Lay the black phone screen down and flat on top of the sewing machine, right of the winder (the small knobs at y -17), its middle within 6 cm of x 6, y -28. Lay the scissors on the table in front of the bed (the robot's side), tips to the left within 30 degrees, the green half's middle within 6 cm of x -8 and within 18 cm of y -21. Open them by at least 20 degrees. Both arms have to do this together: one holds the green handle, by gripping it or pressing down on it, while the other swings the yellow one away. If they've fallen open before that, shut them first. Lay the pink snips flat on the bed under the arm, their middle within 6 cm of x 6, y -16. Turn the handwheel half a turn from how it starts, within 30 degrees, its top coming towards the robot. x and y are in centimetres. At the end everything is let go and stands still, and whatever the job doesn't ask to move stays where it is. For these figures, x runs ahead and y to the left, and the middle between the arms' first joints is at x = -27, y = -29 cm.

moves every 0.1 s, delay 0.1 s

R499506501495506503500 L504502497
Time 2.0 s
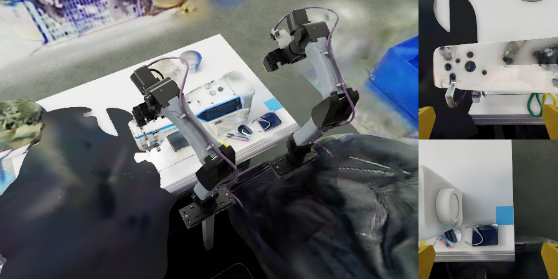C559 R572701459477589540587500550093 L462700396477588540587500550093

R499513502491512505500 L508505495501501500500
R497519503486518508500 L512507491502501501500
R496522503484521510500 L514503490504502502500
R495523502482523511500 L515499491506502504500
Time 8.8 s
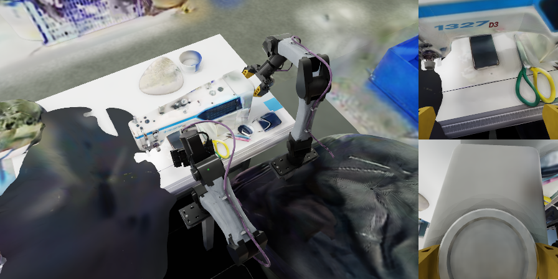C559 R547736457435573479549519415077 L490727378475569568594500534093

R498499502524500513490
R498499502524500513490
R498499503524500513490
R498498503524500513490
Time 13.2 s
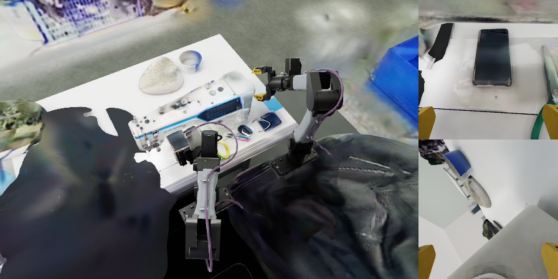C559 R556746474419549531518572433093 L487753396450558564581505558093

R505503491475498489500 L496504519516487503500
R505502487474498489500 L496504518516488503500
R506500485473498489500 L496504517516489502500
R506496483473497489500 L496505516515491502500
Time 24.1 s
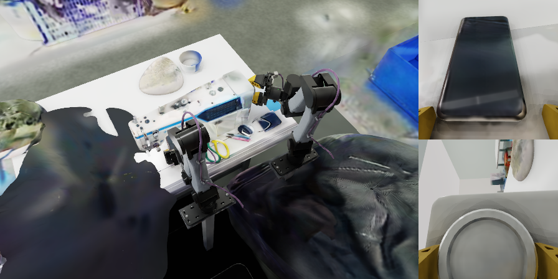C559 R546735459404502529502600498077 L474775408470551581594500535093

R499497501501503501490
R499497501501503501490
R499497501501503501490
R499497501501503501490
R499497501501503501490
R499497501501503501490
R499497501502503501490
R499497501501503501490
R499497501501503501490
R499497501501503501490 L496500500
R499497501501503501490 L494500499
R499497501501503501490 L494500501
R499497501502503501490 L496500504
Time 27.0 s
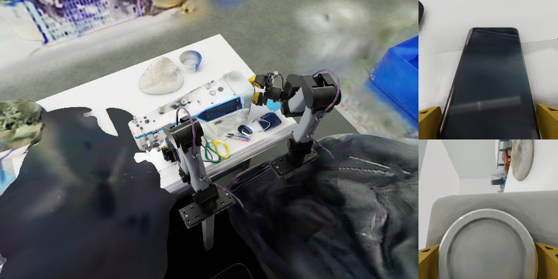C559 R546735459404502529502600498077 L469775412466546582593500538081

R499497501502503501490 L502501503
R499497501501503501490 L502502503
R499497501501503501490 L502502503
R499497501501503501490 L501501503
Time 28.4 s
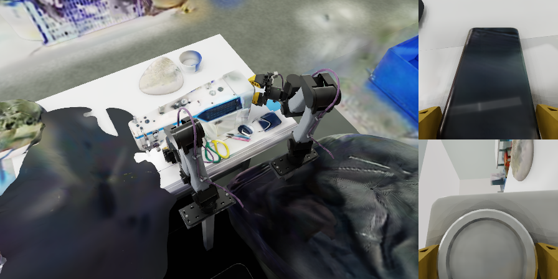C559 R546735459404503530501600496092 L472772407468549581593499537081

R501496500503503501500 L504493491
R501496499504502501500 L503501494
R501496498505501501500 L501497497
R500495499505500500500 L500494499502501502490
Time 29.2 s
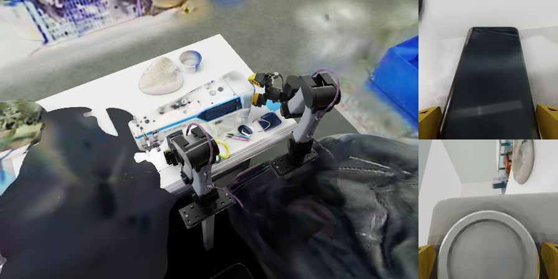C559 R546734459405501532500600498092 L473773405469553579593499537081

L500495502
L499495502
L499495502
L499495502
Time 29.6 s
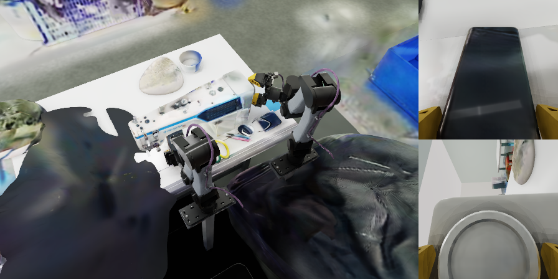C559 R546734459405501532501600498092 L473773405469553579593499536081

L499495503
L498495503
L498495503
L498495503
L498496503
L498496503
L498496503
L498496503
L498496503
L498496503
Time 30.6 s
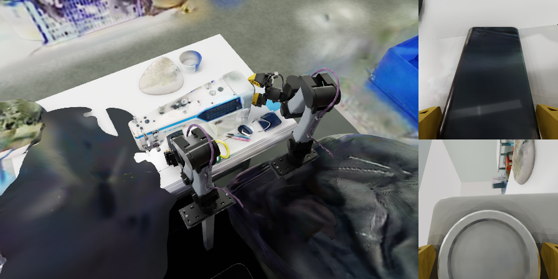C559 R546734459405501532501600499092 L473772405469552580593500536081

L499497502
L499498502
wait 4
R507500507499504500500 L502491495498500499490
R514500512499507500500 L504483489497500499490
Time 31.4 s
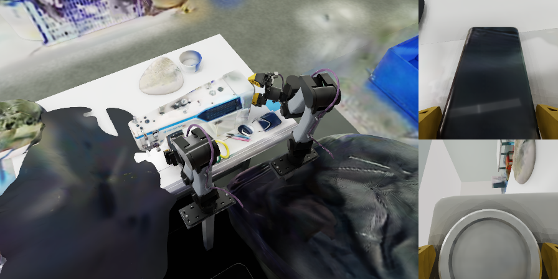C559 R546734459405501531501600499092 L473771405469551580593500536081

R523500518499511501500 L516486485494494495490
R529500521499513501500 L526502483489488489490
R524491522499512501500 L533504487490488486490
R518482522499509501500 L533510483487488484490
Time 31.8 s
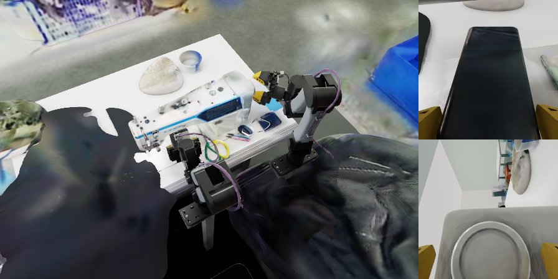C559 R554733465409501542501600499092 L484760406472548583594495535081

R513472521500508501500 L524509478486487484490
R512469521500508502500 L520505476486488484490
R510472517497509502500 L515504472486489483490
R508474517495509502500 L514504468485489483490
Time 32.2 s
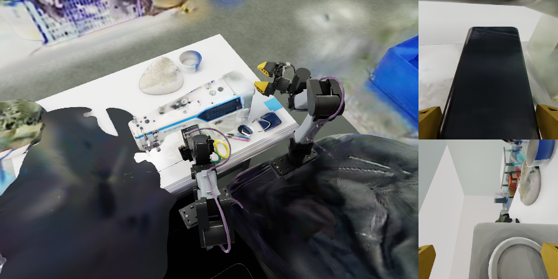C559 R556722468410497544500600506092 L493757404477554581592484537081

R507473515495510502500 L513504463484490483490
R505471515496511502500 L514503459483492482490
R501473512495511503500 L513500455484492482490
R499473511495510503500 L516498452484494480490
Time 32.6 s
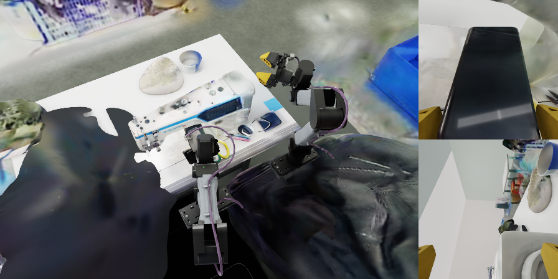C559 R557710470413495550500600509092 L497753397482561577586471542081

R494474508495509503500 L520494449485496479490
R493473506495510503500 L521490447486497478490
R491475503495510502500 L524486448487498477490
R490476501495510502500 L526483449490500476490
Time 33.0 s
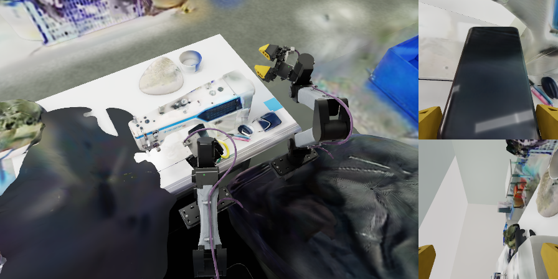C559 R552700468415494552498600509092 L503744387494564577578455543081

R490480501495510502500 L526479457493501476490
R490483500495510502500 L526477465495502477490
R495490503495509501500 L521485473495501481490
R494490502496509501500 L522481480497502481490
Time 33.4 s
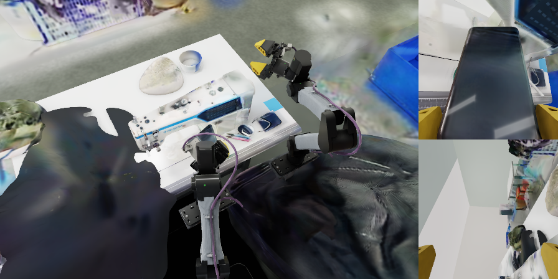C559 R547693464416494555498600508092 L511733378511561579568438539081

R493489500497509501500 L522476485500502481490
R493490499498508501500 L518477488501501483490
R492489497498508501500 L518472493503502483490
R491490496499509501500 L518468497504502482490
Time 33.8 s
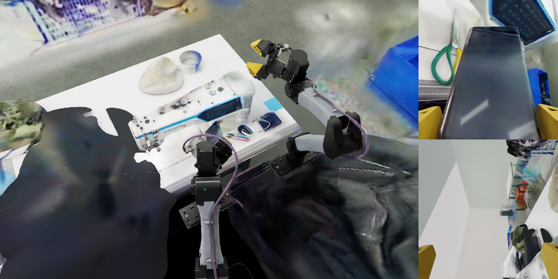C559 R543691461417495556497600506092 L515726377520555581559427535081

R492492497499508500500 L516470499504502484490
R492493495499508500500 L515463505507502483490
R491493494499509500500 L515460510509502482490
R492494495499508500500 L512464509508502484490
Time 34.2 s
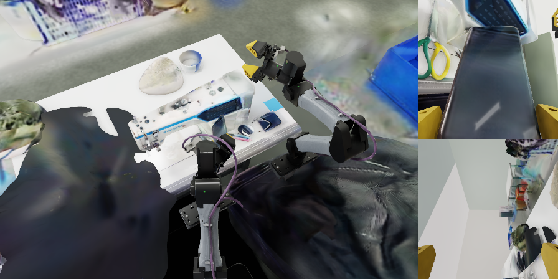C559 R538689456417496556498600504092 L520717378529546584548417529081

R491494493500508500500 L512458512510502483490
R491495493500508500500 L510454515511502481490
R493495495500508500500 L509461512509502485490
R492496491500507500500 L507461514510503485490
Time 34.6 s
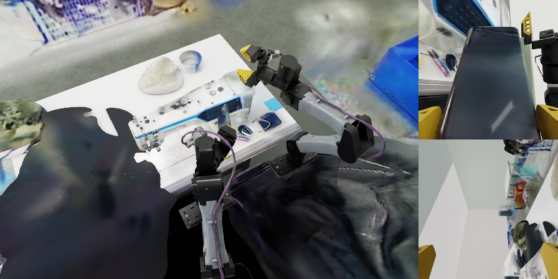C559 R532690449417498556499600502092 L521706382534532589533408520081

R490496489500506500500 L507460515511504484490
R485496481500504500500 L503460520512503483490
R485497480499504500500 L499462523511502483490
R493497491500507500500 L500474517508503487490
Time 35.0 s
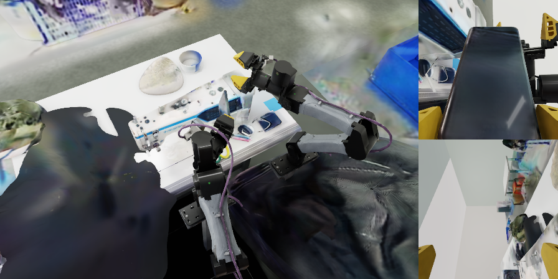C559 R526690440415500552500600501092 L521697387538518591521403510081

R496497495500507500500 L497483516506503488490
R497497496500507501500 L495491516503502488490
R495496493500506501500 L493494517502502489490
R497496496500505501500 L496497513501502491490
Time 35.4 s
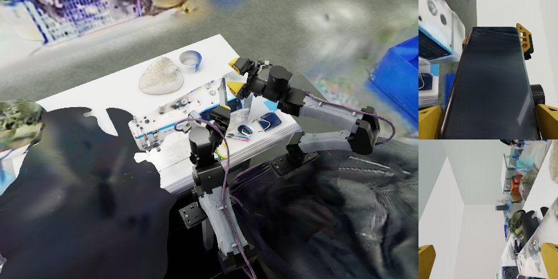C559 R522691435415501552501600500092 L519691392540507592512401503081

R499496500500506501500 L495498511500502492490
R500496501500506501500 L495499509500501493490
R498496498500505501500 L494500509500500493490
R498496498499505501500 L494503509499500494490
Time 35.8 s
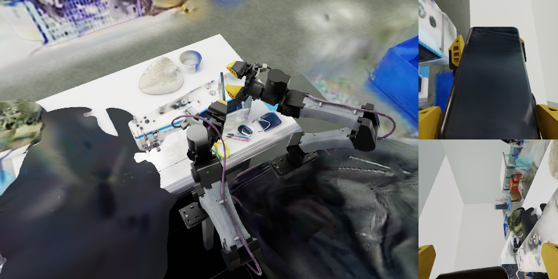C559 R521692432415502552502600500092 L518688394541502591507400499081

R498496500499505501500 L494504509498500494490
R498496500499505501500 L492504510498500494490
R498496501499505502500 L492505510498500494490
R499497503499505501500 L494507508497500494490
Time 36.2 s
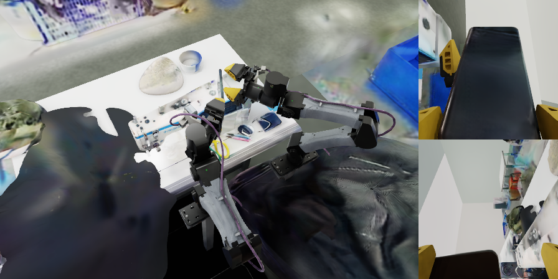C559 R520692429414503551503600500092 L517687396541499591503400497081

R500497505499505501500 L496507505497500495490
R501497507499505502500 L498507504497499496490
R501496506499505502500 L497508504496499497490
R500496506499504502500 L496509504496499497490
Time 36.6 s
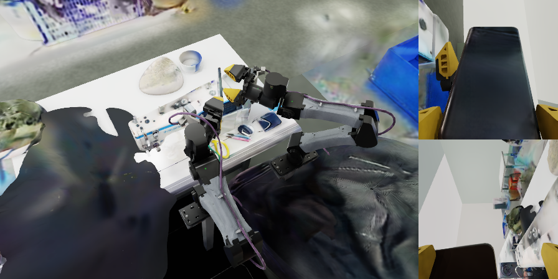C559 R520692429415503552503600500092 L517687396542498591502400496081

R500496506499504502500 L496509504496498497490
R500496505499503502500 L497509504496499497490
R499497504 L497507503496499498490
R499498502 L498505502497499499490
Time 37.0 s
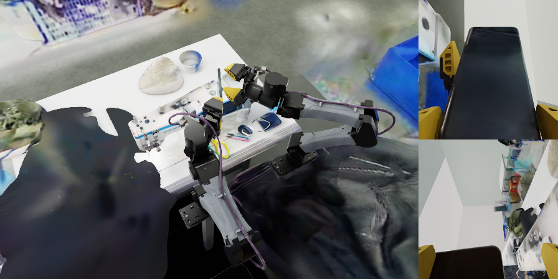C559 R520691431416503555503600499092 L516688397542499591501400498081

R499498501 L499503501
R500497500 L499502500
R500496499 L499502500
R500497499 L499502500
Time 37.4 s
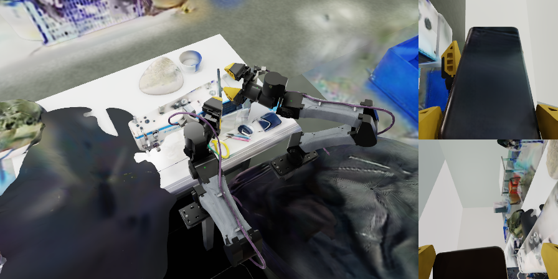C559 R520691431417503555502600498092 L516689397542499591500400499081

R500497499
hold
hold
L500498500
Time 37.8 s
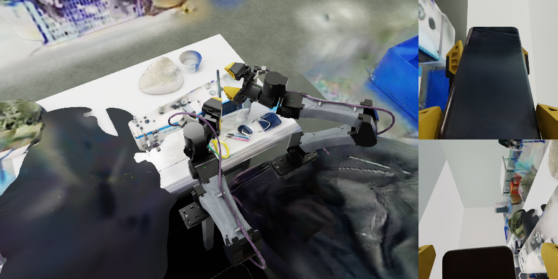C559 R520691431417502555501600499092 L516690397541501591499400501081

L500498499
L501497499
L501497499
R494497494502497499500 L501497499
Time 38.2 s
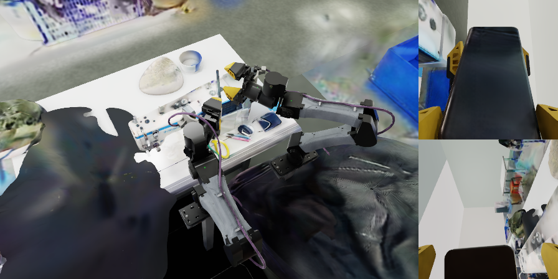C559 R520691431417502555501600499092 L516690397541501591499400501081

R488495489504495499500 L501497499
R483494480505491498500 L501497499
R482497475505490498500 L501497499
R487499480504492498500 L501497499
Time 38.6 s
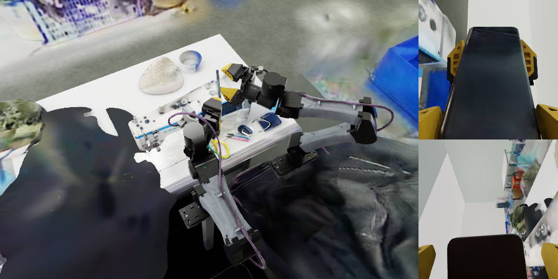C559 R516689425413501549501600501092 L516690397541501591500400501081

R490500482503493498500 L500497499
R492501485503494498500 L500497499
R492502483502493498500 L501497499
R494503487502495498500 L501498499
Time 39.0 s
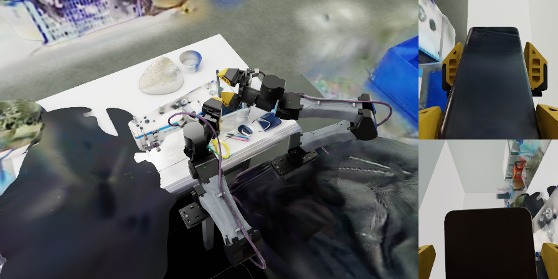C559 R513688419409500542501600502092 L516689397541501591500400501081

R495503489502496498500
R495503491502496498500
R495503491502496498500
R495503491502496498500
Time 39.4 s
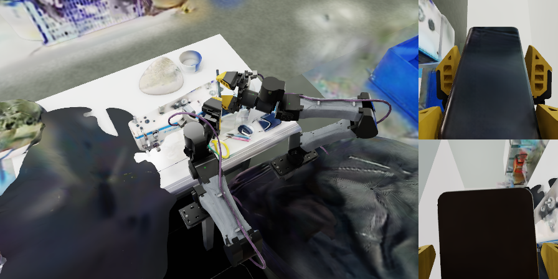C559 R513688416408500539501600502092 L516689397541501591500400501081

R496503492502496498500
R496503493502497498500
R496503493502497498500
R497503494502497498472
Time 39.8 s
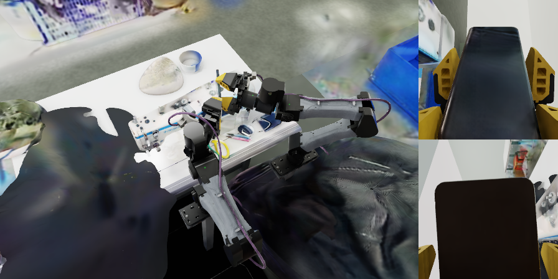C559 R512688414407500537501600502092 L516689397541501591500400501081

R497503497502498498472
R498503499502499498485
R498502499502499498486
R498502499502499498486
R498502499
R498502499
R498502499
R499502499
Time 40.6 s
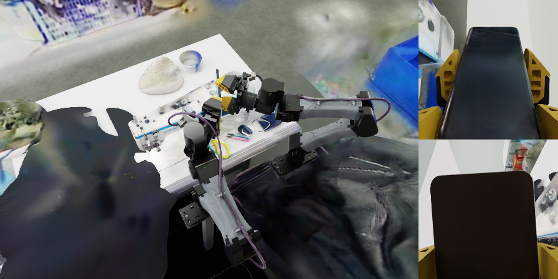C559 R511688414407500536501600502080 L516689397540500592500400500081

R499503499
R499503499
R499503499
R499503499
R500503499
R500503499
R499503499
R500503499
R500502499
R500502499
R499502499
R500503499
R499502499
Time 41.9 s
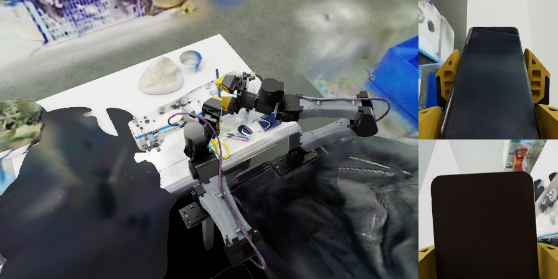C559 R511688414407500536501600503080 L516689397540500592500400500081

R499503499
R500502499
R500502499
R499502499
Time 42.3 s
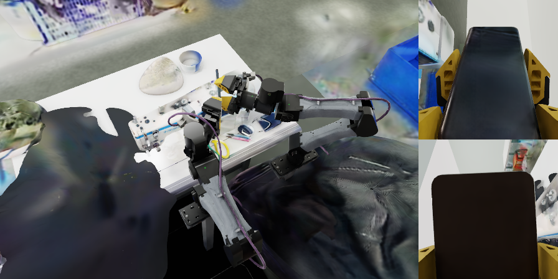C559 R511688413407500536502600504079 L516689397540500592500400500081

R499502498
R500502498
R500502499
R500502499
R500502499 L500501500500500500514
R500502499 L500501500500500500513
L500501501500500500510
R501498503496502503490 L499500501
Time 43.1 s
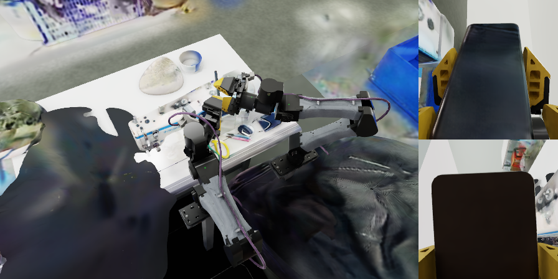C559 R511689412406502533505600508079 L516689397541501591500400500093

R501498503495502503490 L498500502
R501498503495502503490 L497500502
R501498503495502503490 L497500502
R501498503496502503490 L497500501
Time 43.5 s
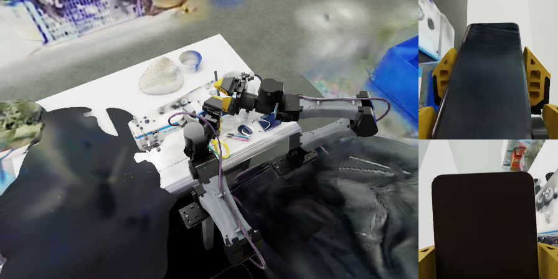C559 R511690412406503533505600506079 L516689397541500591501400500093

R501497503497502503490 L492500499
R502496503499502503490 L487500497
R502496503500502503490 L478500494
R502496502500502502490 L474501491
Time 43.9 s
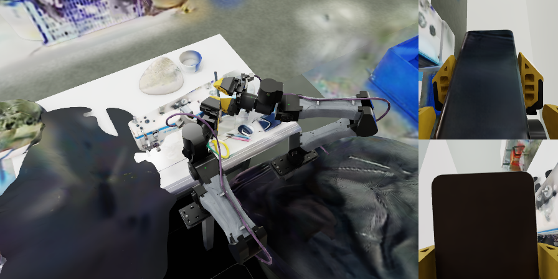C559 R511690412406503533504600504079 L511688396536499593502400498093

R499499505505500496490 L482510505493506502494
R496501507509498490490 L494518519486509505494
R495502507511496487490 L506518522484511505490
R495497505511495487490 L505520517484507505493
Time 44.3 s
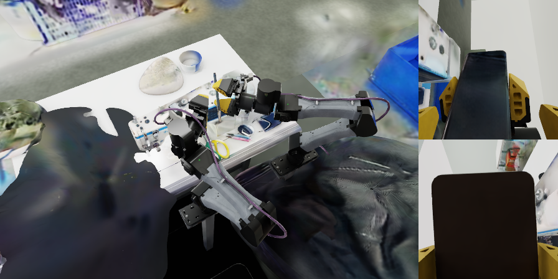C559 R510695415407511534514599507079 L506688400541507591507400504084

R496490501511493490490 L501523511484503505500
R496487500511492491490 L500523509483503505500
R495491503513491488490 L501526510480505507494
R495493505515490484490 L501529509477507509494
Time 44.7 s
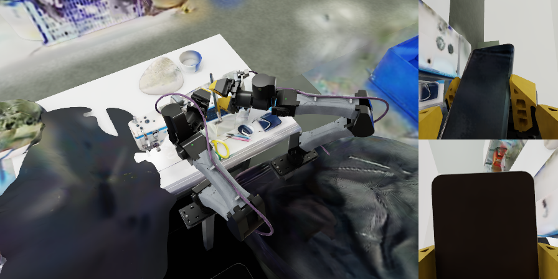C559 R509696416407520531526595516079 L505691405543520588516402514078

R495495507516489482490 L499533503476507512490
R496496508516488481490 L497535495476508515493
R497497508516487480490 L496538485477509517490
R498499508515487480490 L496537478478510518494
